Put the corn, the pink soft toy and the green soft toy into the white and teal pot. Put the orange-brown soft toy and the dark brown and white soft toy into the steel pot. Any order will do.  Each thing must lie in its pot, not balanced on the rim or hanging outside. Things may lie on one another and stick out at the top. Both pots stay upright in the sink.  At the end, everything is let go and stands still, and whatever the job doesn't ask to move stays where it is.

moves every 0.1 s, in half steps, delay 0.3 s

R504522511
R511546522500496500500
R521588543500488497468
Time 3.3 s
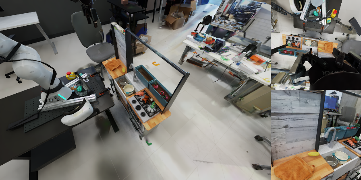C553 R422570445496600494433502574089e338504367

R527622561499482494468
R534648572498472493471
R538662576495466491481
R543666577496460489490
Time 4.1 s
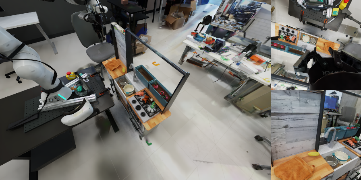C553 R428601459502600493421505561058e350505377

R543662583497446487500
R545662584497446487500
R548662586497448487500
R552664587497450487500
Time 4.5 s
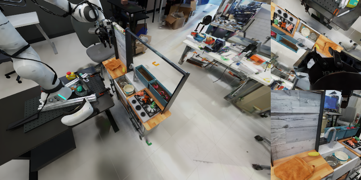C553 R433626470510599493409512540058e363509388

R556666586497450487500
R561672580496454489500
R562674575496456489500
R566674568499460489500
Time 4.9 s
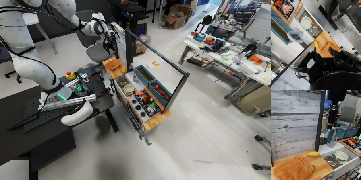C553 R437651480518598495403518515058e376519401

R565674562499464489500
R561650548500474490500
R556626539501482493500
R544576531501488493500
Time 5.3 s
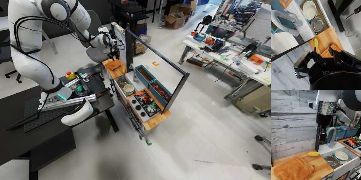C553 R443676488522597498403522495058e387535414

R535534527501492493500
R528504523501492493500
R520492519502494494500
R517490514501494496500
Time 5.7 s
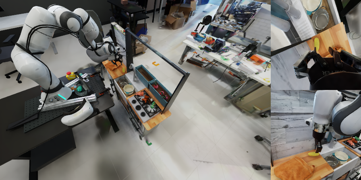C553 R448696491524597499404523488058e393550421

R514492509501496496500
R512496505
R506498502
hold
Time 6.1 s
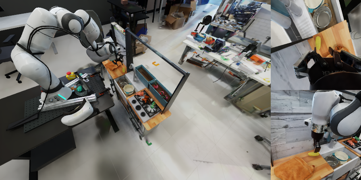C553 R450696494525597500404525486058e393552422

hold
hold
hold
hold
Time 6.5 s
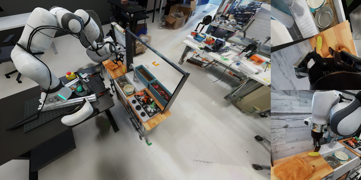C553 R451695494526596501405526485058e394553423

R510530498
R518558497
R528586497
R534602500
R533594504
R530580507
R528560510
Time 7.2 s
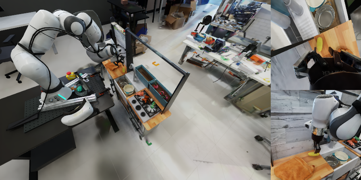C553 R453702493526597500404526485058e395557424

R525544510
R519528511
R515516507
R511506506
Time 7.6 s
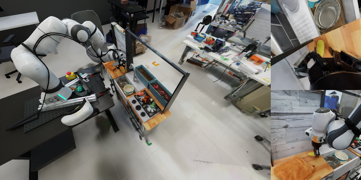C553 R456714492526597500405526485058e397568426

R507500504
R506498502500502503460
R504498501500502503460
R503500500500502503460
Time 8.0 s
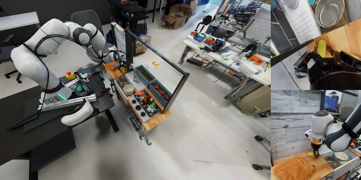C553 R457717493527596500405526485058e398572426

R498500499500502503460
R494502501500502503464
R494502501499502502469
R494502501499502502469
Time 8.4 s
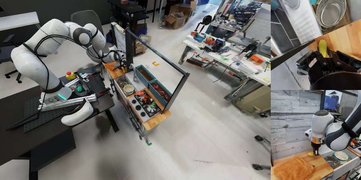C553 R459716493527596501405527485031e398572426

R494502501499502502469
R494502501
R496502499
hold
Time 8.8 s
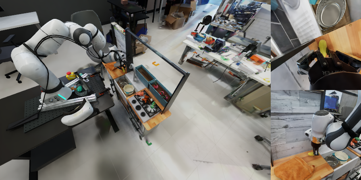C553 R458716493527596501405526486031e398572425

hold
hold
hold
hold
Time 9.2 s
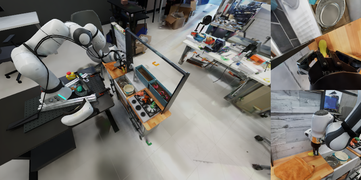C553 R458716493526597500404526486031e398572426

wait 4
R491480498
R487458497
R472430471500512500490
R459402443502524501490
R464406393504540501490
R472420349506554499490
R493440320508564499490
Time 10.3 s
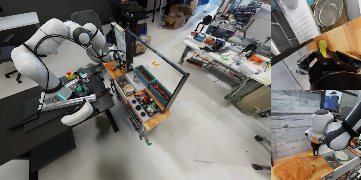C553 R456715493525597500404525488031e398569425

R508454309510572500490
R528458316512576502490
R542460327514578502490
R560460340516576500490
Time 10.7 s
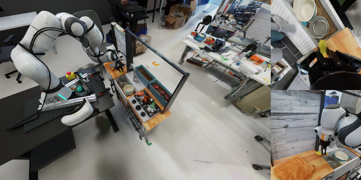C553 R454709474523597495404524513031e397557422

R571460346514574499490
R579474358514566499490
R582486370513558497490
R564510407510540498490
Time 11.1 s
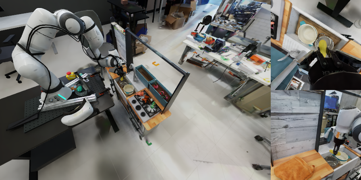C553 R461708448518598490415521549031e401552414

R546534445508526496490
R527532483508514496490
R518522507507508495490
R516506516507506495490
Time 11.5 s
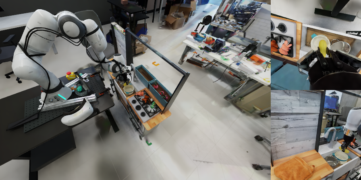C553 R471709427514598488431519570031e407552405

R518492515506506492490
R521486509506504492490
R520486507505504494490
R514488502504504495490
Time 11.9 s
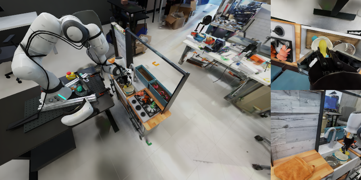C553 R471714426512599488433517572031e410556404

R511490496
R507492495
R502494494
R500494497
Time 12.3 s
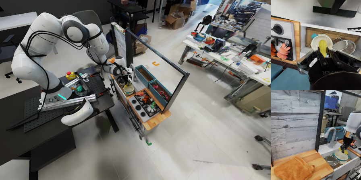C553 R473713427514598490435517574031e410556404

R497494497
R496496499
R496496499
R496496499
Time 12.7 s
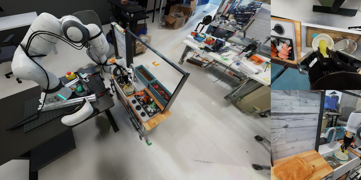C553 R474713427515598491435517574031e410556404

R496496499
R496496499
R496498499
R496498499
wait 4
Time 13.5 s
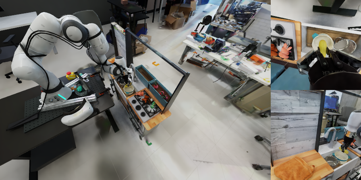C553 R474712427515598491435517574031e410555403

hold
R501526506512506510490
R500550510526514519490
R501572514540522530490
R511590512549526535490
R520602514541522529490
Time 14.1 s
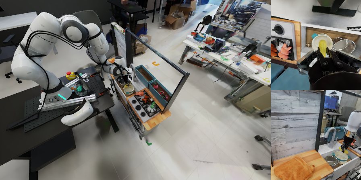C553 R473713427513599493436514575031e411556401

R523608519532516521490
R518598528521510512490
R511584537512506507490
R509568539507502504490
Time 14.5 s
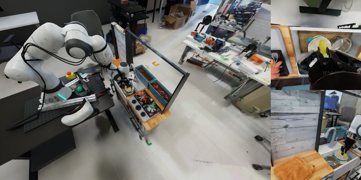C553 R472723426498599512445489583031e420565383

R511556530506502502490
R513542521
R513532513
R511526509503502503514
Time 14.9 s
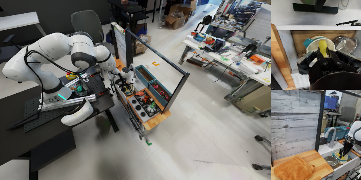C553 R472731429496599515446485583031e423575379

R509522508503502503514
R509520508503500503514
R506520508503500503508
R505518507
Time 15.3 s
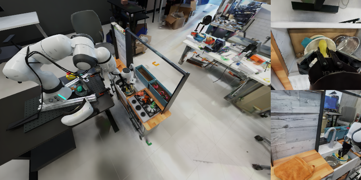C553 R473733430496599516447485583034e423577380

R503514505
R500510503
R502504501
hold
